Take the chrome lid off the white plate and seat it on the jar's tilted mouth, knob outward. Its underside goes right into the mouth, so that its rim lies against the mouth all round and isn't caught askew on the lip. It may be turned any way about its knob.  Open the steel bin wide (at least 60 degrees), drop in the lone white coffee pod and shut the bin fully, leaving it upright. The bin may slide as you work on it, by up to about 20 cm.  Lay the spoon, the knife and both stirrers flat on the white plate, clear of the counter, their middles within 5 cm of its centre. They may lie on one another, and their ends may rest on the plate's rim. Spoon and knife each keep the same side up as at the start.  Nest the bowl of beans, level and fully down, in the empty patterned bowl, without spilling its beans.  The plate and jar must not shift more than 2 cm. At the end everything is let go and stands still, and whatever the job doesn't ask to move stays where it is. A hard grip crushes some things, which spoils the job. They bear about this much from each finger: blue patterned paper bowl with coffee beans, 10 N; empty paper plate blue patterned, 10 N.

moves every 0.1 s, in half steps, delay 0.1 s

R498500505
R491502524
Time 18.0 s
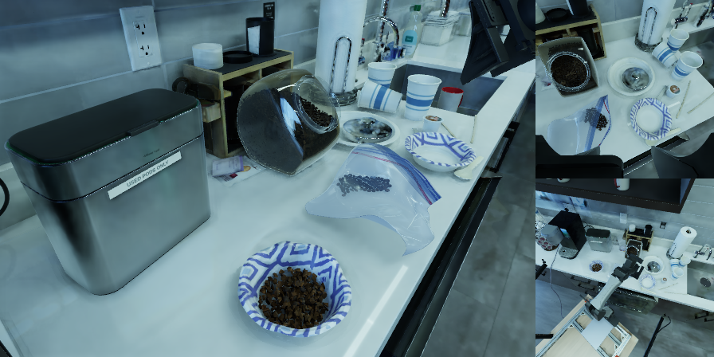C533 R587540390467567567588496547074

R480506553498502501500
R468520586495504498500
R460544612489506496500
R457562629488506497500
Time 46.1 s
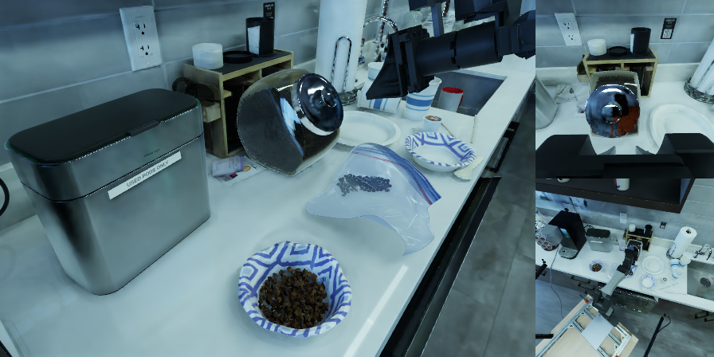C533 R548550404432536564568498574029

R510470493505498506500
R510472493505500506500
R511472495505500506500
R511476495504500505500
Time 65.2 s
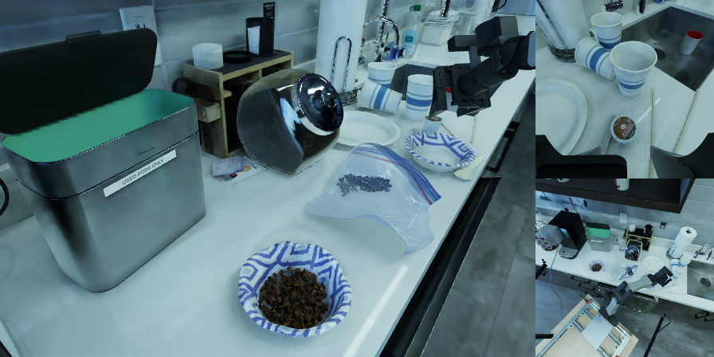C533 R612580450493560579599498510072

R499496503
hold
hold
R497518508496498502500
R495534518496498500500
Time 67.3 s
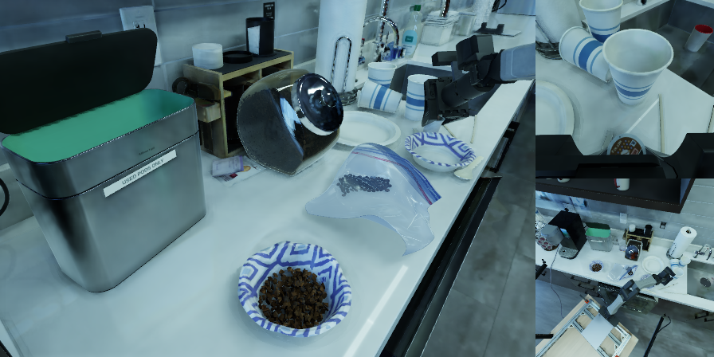C533 R611592460493562578599498511046

R498476495504500500493
R498442495512500501490
R494416481516498502490
R490388467521498504490
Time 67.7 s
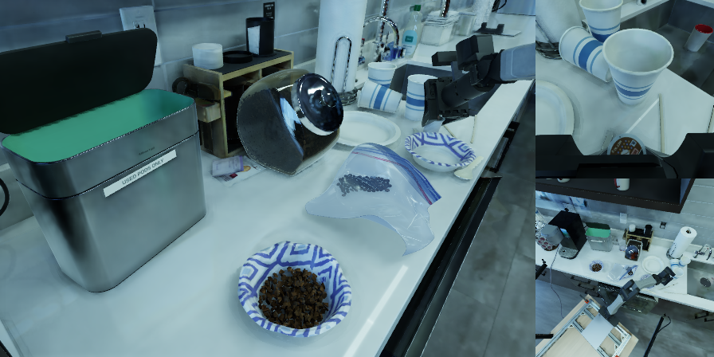C533 R611592460493562578599498511046

R485370447526496504490
R477364438528494503490
R471382425523492503490
R471400421521492504490
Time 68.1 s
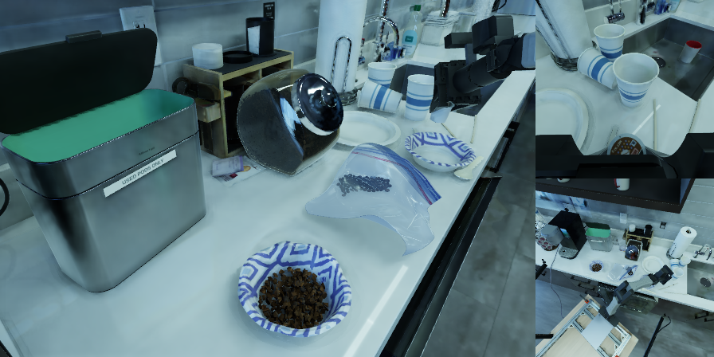C533 R609575452491554584599498512046

R476416417520492504490
R479424413520492504490
R481428412520492504490
R480430410521492504490
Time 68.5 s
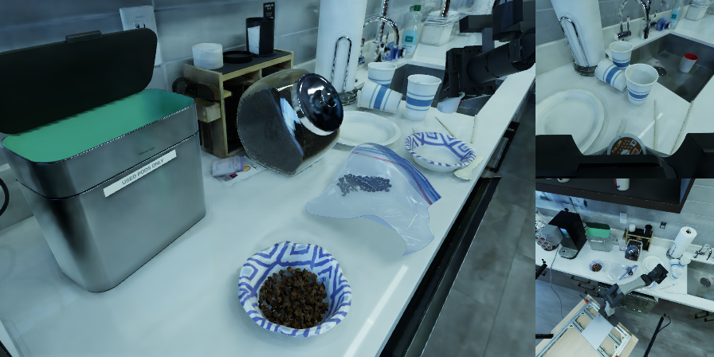C533 R607567441488548587599498515046

R485446437517494503490
R487454436514494502490
R488462429514494502490
R489470437512494503490
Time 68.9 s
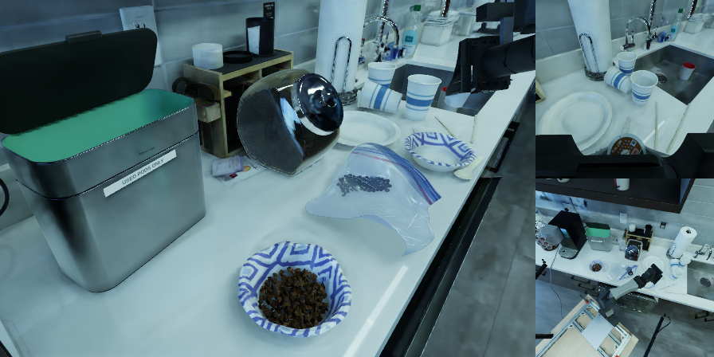C533 R605560431485542590598498517046

R489464441515494504490
R493468444515496504490
R490476439512494503490
R490478454510496502490
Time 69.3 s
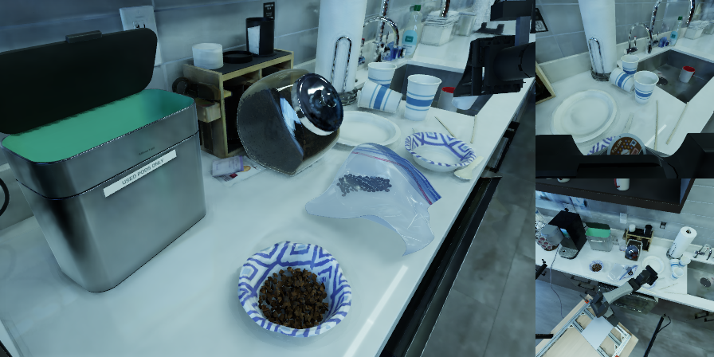C533 R604558423483538591598498519046

R494480461510496502490
R494486463510496502490
R496488462510496502490
R493486466510496502490
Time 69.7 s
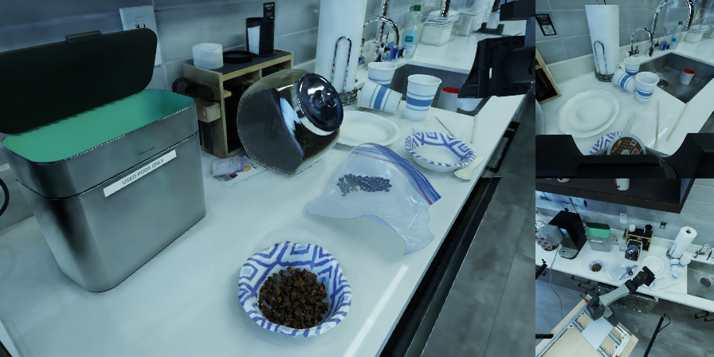C533 R604557418482535592598498520046

R494484468508496503490
R494486468508496503490
R494488468508496503490
R492490468507496501490
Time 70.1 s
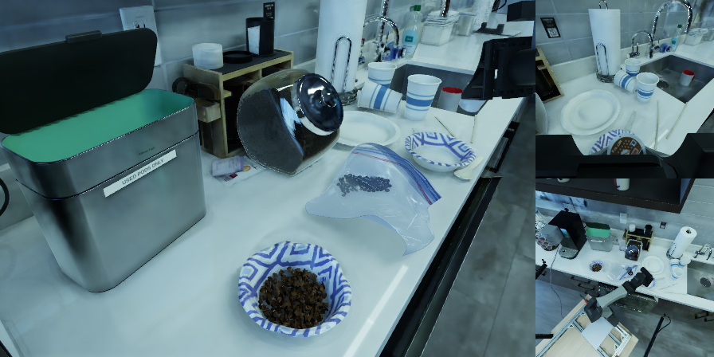C533 R604556414481533593598498521046

R491490475507496501490
R494488481505498502490
R496490486
R498490486
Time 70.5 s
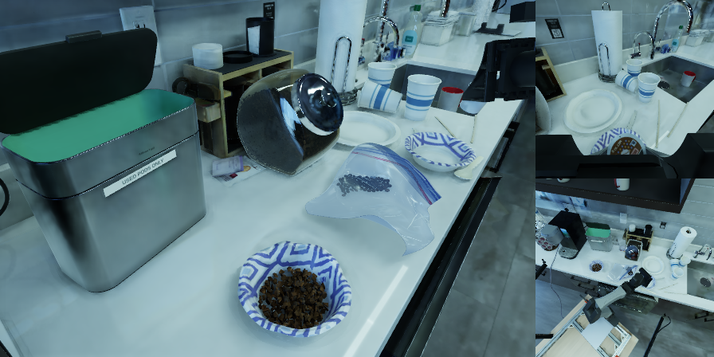C533 R603556413480532593598498522046

R496490486
R498490486
R497490488
R499496494
hold
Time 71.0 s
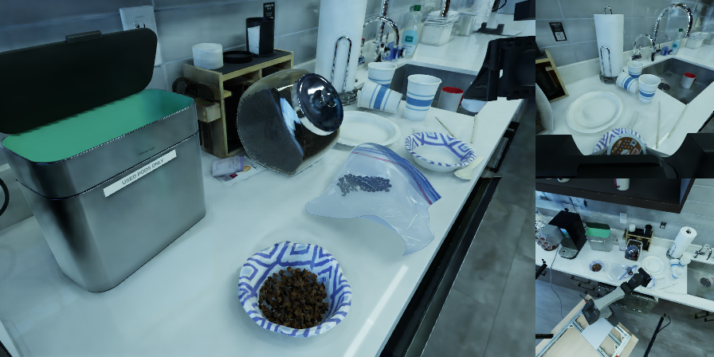C533 R603554412479530593597498522046

hold
hold
hold
hold
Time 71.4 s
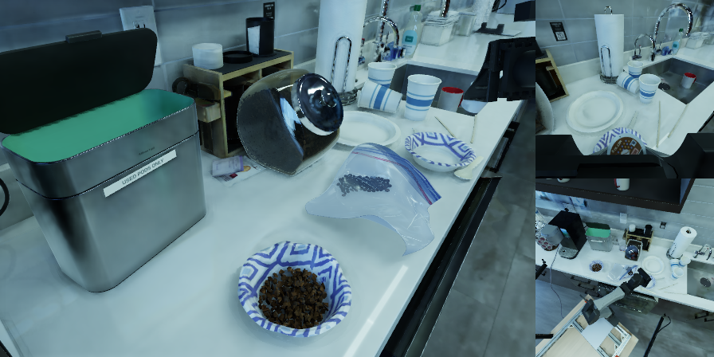C533 R603555411479530593597498522046

R490496502503496501490
R460488505503490501490
R416476509505478502490
R367464511508468503490
R326444512513460505490
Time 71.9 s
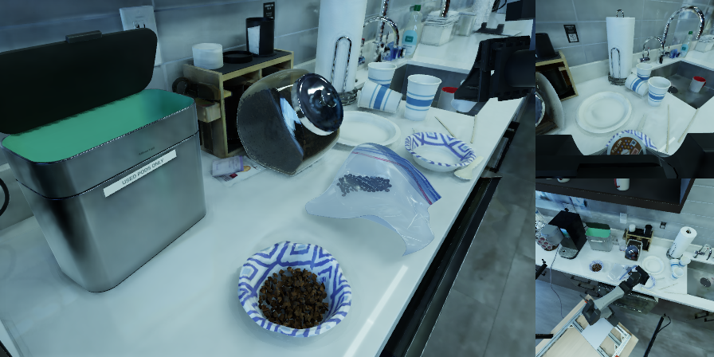C533 R594554411471529591595498531046

R289430498517452508490
R262424473517446510490
R245428445516444511490
R239434411515444513490
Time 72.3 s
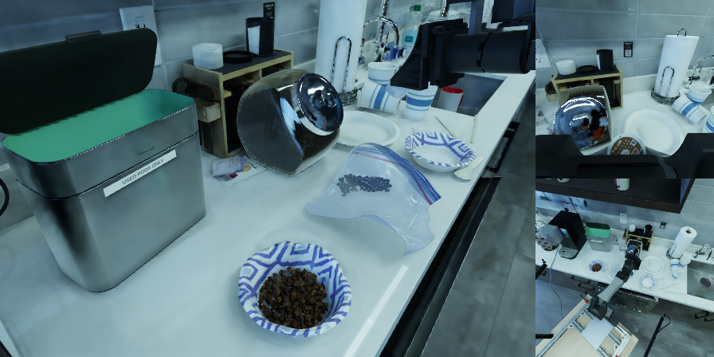C533 R557545407443520580581498559046

R244440382513444514490
R261448357511446515490
R286456346509450516490
R319464344507458515490
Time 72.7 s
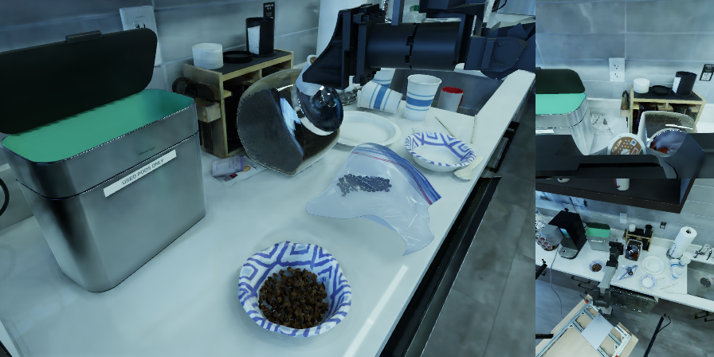C533 R508536380414507550550498586046

R355470357506466513490
R392476386504474509490
R430482433501486508490
R462486480502496504490
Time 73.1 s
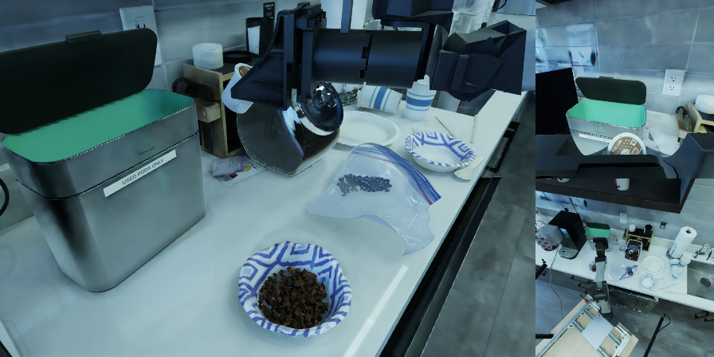C533 R489533357406502533533498594046

R479490507
R484492514
R487496515
R486500513
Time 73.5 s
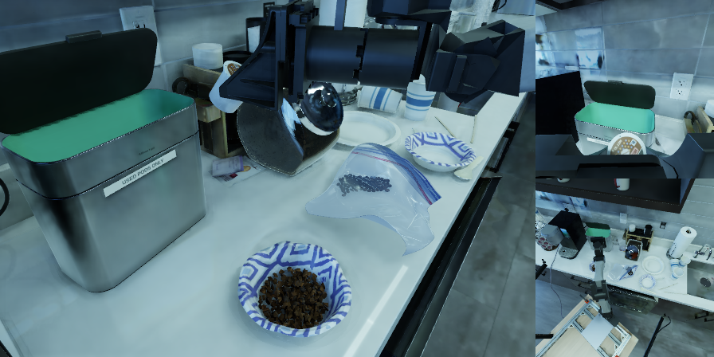C533 R487531355405501531531498595046

R486500513
R490502511
R495502509
R499500507
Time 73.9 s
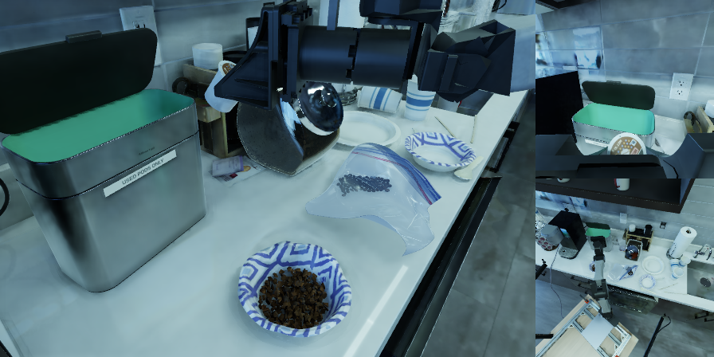C533 R485532356405501532532498595046

R500498504
hold
hold
hold
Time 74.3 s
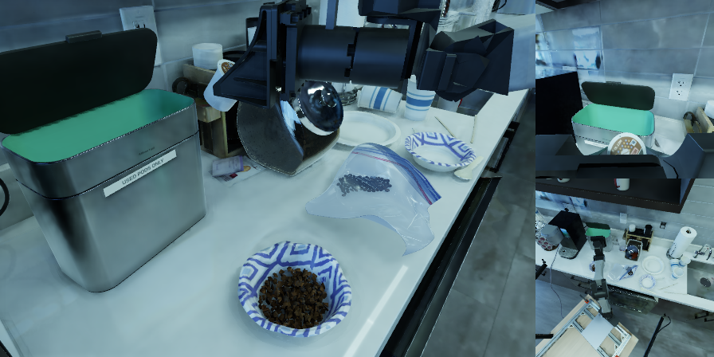C533 R485531356405501532532498595046

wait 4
R476500515501496502490
R450500531501490502490
R458504528500492500490
R455510531499490498490
R448502530500486500490
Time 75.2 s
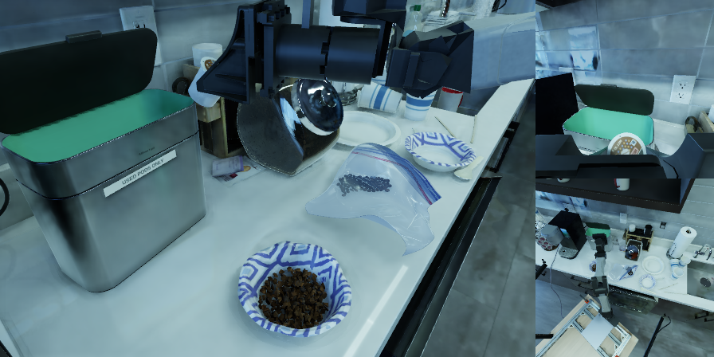C533 R479532361405501532532498595046

R437494535500484504490
R440500538499486503490
R441506531500488500490
R447506519498488501490
